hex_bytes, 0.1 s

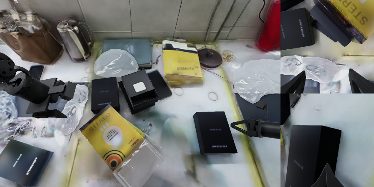R 383 592 179, -71 61 34, 68 71 15, 0. L -252 427 194, 28 96 2, -1 3 -100, 64. Camera 639, -1 87 49, 100 1 0

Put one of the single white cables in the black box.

800800800800800800FFF7AA7F77F88097EB7FA474
